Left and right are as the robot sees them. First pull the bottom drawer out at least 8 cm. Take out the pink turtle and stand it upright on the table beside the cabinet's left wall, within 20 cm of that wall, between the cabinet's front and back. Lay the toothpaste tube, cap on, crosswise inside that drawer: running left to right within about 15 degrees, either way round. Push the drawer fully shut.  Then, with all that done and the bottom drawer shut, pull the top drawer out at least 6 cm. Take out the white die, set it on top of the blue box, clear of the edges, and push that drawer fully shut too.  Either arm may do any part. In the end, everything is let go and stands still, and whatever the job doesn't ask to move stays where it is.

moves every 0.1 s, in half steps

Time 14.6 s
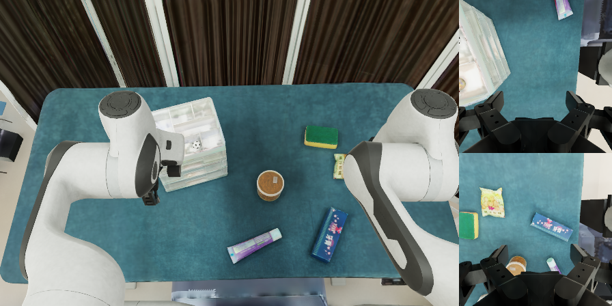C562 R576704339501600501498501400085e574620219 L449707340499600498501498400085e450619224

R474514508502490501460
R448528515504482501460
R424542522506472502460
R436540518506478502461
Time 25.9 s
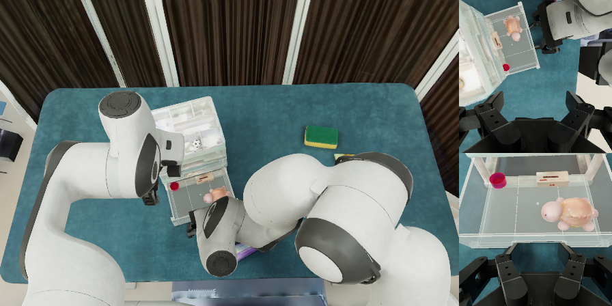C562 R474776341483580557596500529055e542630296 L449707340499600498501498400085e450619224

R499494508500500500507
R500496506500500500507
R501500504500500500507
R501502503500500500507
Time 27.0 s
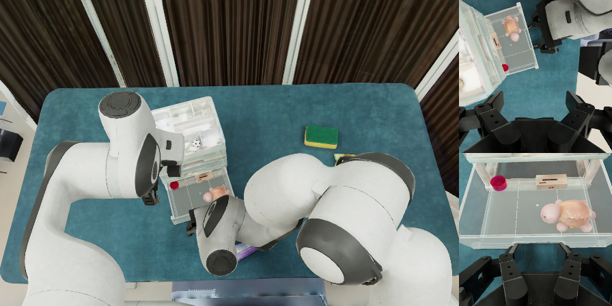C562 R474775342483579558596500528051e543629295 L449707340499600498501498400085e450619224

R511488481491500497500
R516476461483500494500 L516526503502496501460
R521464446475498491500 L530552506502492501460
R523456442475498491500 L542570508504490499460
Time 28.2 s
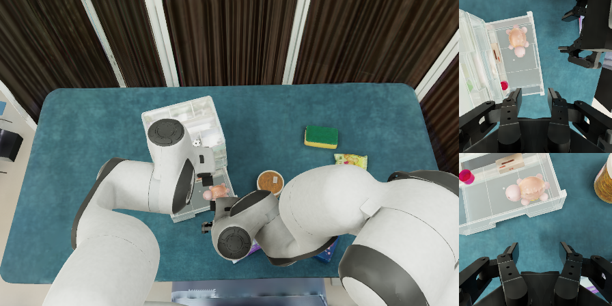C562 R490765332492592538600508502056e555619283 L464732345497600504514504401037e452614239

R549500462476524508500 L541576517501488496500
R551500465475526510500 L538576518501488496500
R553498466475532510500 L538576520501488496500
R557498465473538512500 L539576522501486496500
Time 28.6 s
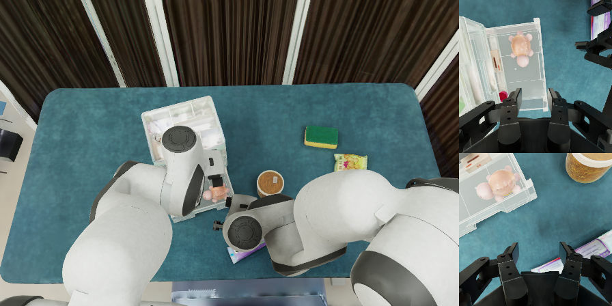C562 R498765329495596529598510483056e559617279 L469742348498600505519505402037e454612251

R559496466474542512500 L537578522501486498500
R556494467477544511500 L532570524501488498500
R554494468479544512500 L523564530501490498500
R549490471481544510500 L516554533500492500500
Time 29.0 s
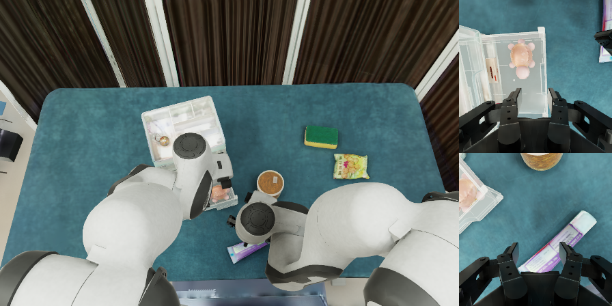C562 R508765325498599517590509457056e561614273 L473751350499600506524506403037e455612262

R547490474484544509500 L509546533500492500500
R546486478487544508500 L506540530500494500500
R543486479487544506500 L506536525
R538480482488546504500 L505530521502496501500
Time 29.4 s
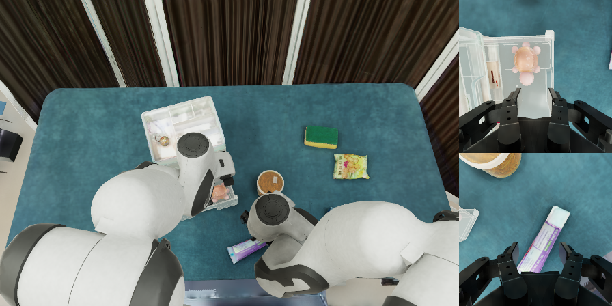C562 R515763323498600510576508435056e563613266 L475756353499600506526506404037e456612270

R531478484489544502500 L504526518
R521480488491532501500 L504520514
R503480491493530502500 L502516513
R490482492493532502500 L500512511
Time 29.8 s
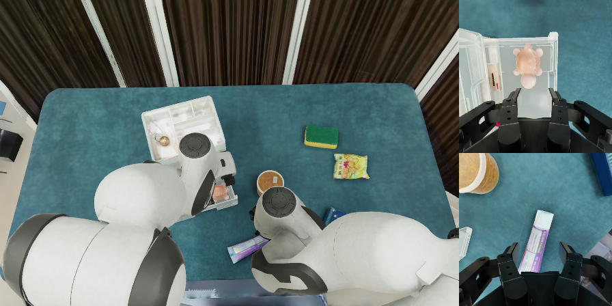C562 R519760322500600506562505422056e566612261 L475758354499600506527506404037e456613274

R482484491493532502500 L500512511500496500500
R479488495493524502500 L501510509
R473496497493524502500 L499510508
R471506498493528502500 L500510506
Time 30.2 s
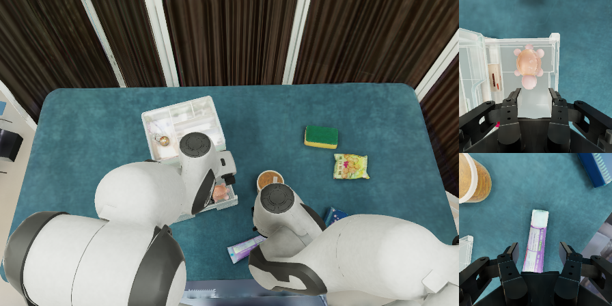C562 R519759322501600504552503414056e566612259 L475758355499600506528506404037e456613275

R469512498490532503500 L500510506
R472514496492526504500 L500508506
R475514498492516504500 L501506504
R479514499493510502500 L501504504
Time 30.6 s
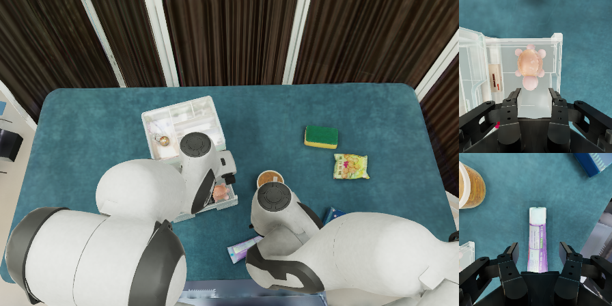C562 R518759322501600502542502409056e566612260 L475759356499600506529506404037e455614276

R479512499495506502500
R481510500495504502500
R481508500
R483508500
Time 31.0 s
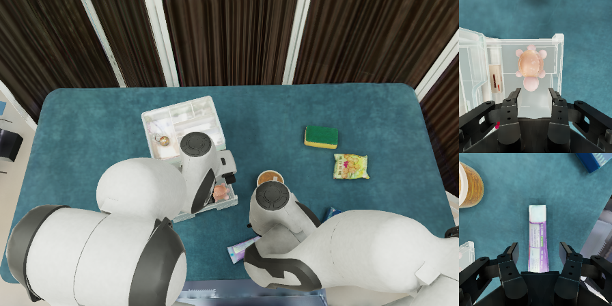C562 R516760322501600501540501408056e565612261 L475760356499600506529506404037e455614277

R489506500
R494504500
hold
hold
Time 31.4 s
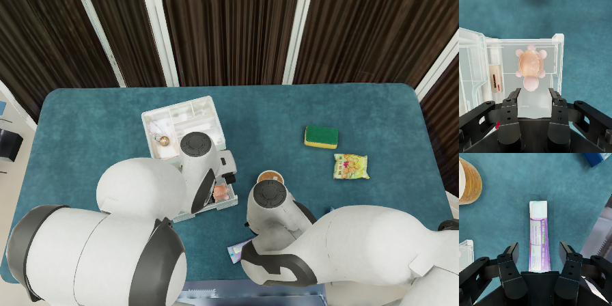C562 R515761322500600500540500408056e564613263 L475760356499600506529506404037e455614277

hold
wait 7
L501496504505500504500
L501494509509500505500
L501506509509500505500
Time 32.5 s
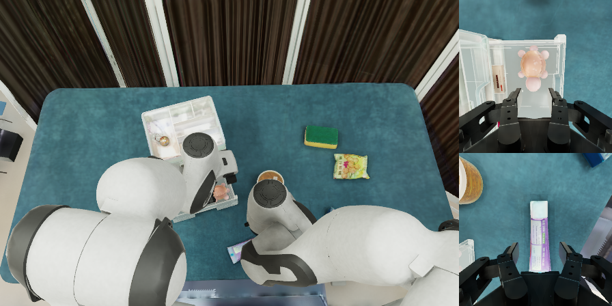C562 R515761322500600500540500408056e564612263 L476759357497600508528509404037e455614277

L499518504
L498526499
R503500497 L497532497
R503502499 L499534497
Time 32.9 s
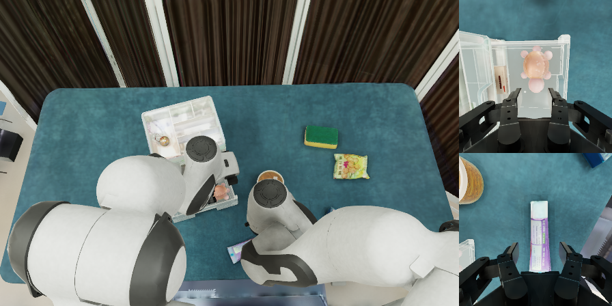C562 R515760322500600500540500408056e564612263 L476761358496599511528512405037e455614279

L499534497
L498532499
L497532501
L497524503
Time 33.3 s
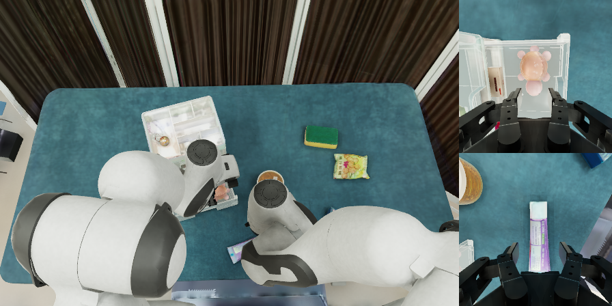C562 R515761322500600500540500408056e564612263 L476764357496599511528511405037e455615282

L496518505
L496514505
L497510508
L497508508
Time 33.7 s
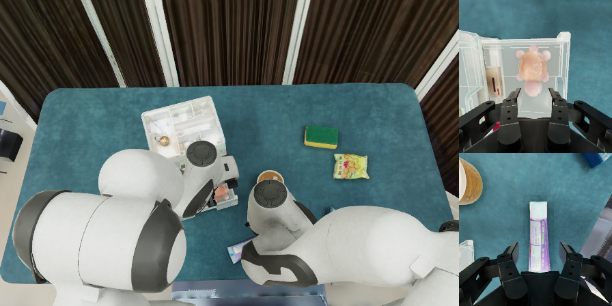C562 R515761322500600500540500408056e564612263 L476765357496599511528511405037e455616284

L498508506
L498508506
L499508504
L501506503
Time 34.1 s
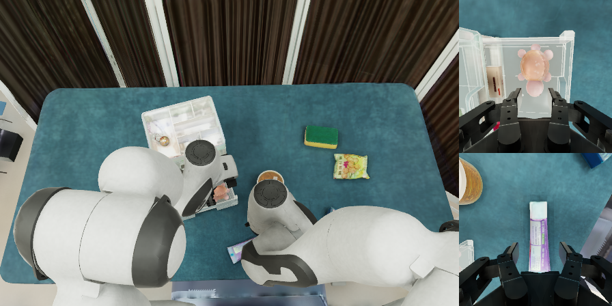C562 R515761322500600500540500408056e564612263 L475766358496599510528511405037e454616285

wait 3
L503496499
L501496498
L501496498
L501496498
L501496498
L501496498
hold
hold
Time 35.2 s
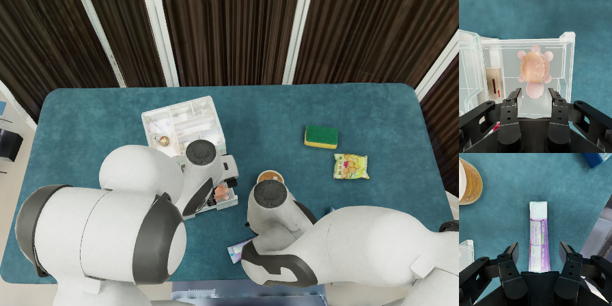C562 R515761322500600500540500408056e564613264 L475766358497599510528511405037e454616286

hold
R501530503 L498510499
R501560504500498500500 L499524502
R501566503 L499528502
R499586497 L501542503
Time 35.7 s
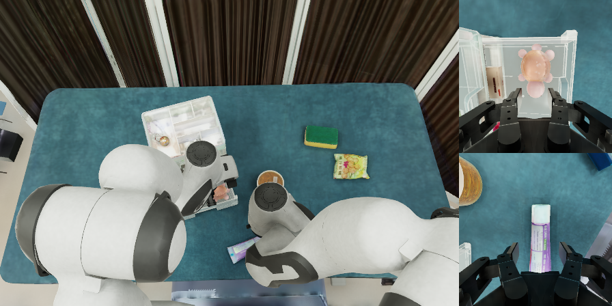C562 R516766323501600501542501409056e562614270 L475767358496599511528512405037e454617287

R498598495 L501550504
R495584496 L502546505
R494562498496504501500 L504538508
R489536502 L506526508
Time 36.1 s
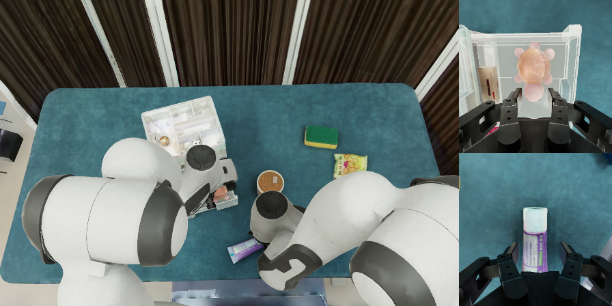C562 R518776321501600500543499410056e559617282 L475772358496599510529511405037e454618291

R485518507 L506518508
R484508509 L504514506
R488506509 L502510505501500498463
R492506506 L503510503501500498463
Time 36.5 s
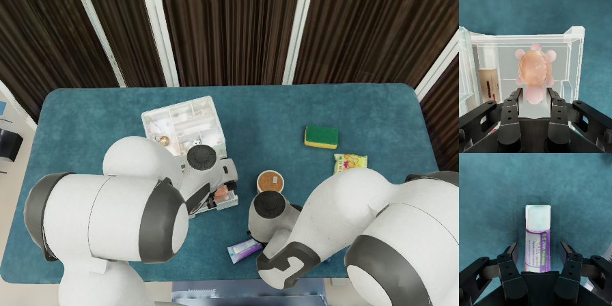C562 R516777322501600500543500410056e558618284 L475772358496599511529511405030e454619292

R494506504 L501510503498500499466
R495506502 L502508501498500499475
R498502499499502502460 L501496496498500499478
R501500498499502502460 L503484492498502499478
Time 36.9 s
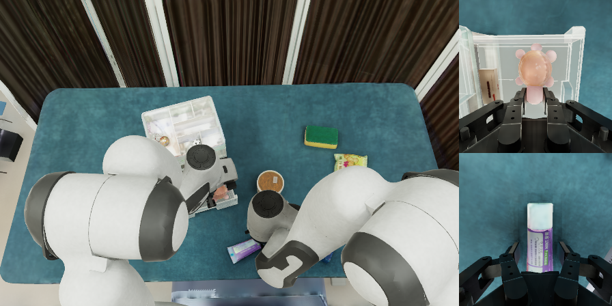C562 R516777322501600500542499409047e557619285 L475772359496599511529512405022e454619292

R503498499500502500460 L503454484498502499478
R503498499500502500460 L504426478
R503498497500500500467 L499420478
R505488498500500500468 L494402468
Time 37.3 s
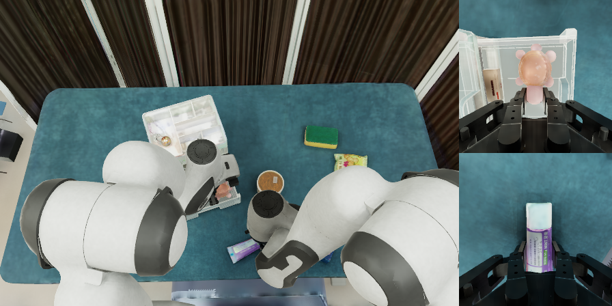C562 R516777322500600500541500409032e557619285 L477767359498600509529510405022e455617287

R506480496500500500468 L491392461
R506472494 L491392454
R509444493 L488416457
R515418493 L489444460
